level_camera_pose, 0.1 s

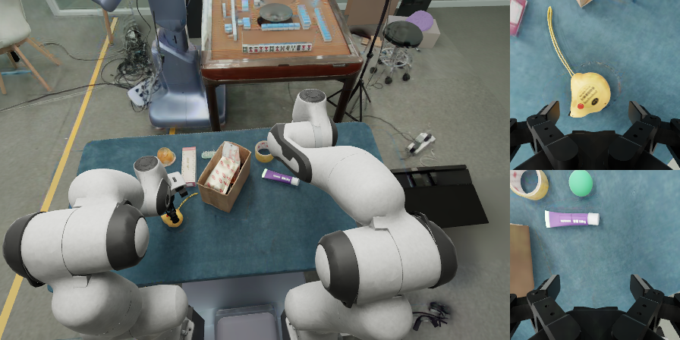R 159 872 604, 1 100 1, 93 0 -36, 85. L -316 1055 504, 0 100 -1, 54 -1 -84, 85. Camera 1147, 1 83 55, 100 -1 0
R540718401501600501593500464085 L421764376500600499554499416085

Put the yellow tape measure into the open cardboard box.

R542716395500600500593500464085 L420766377499600500556500417085
